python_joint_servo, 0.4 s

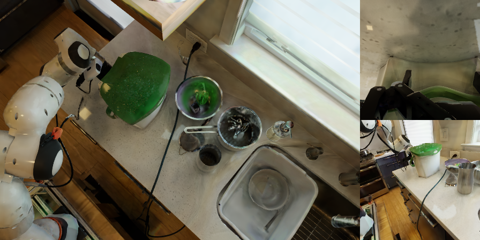R joints 18 31 19 -97 -50 102 134, 589 211 41, 17 -63 -75, 97 24 2, 83. Camera 413 -283 1130, 22 21 -95, 70 -71 0
arm.servo_j([0.314, 0.539, 0.330, -1.686, -0.870, 1.774, 2.339])
arm.gripper.move(0.083)

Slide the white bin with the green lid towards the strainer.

arm.servo_j([0.318, 0.549, 0.329, -1.675, -0.870, 1.773, 2.338])
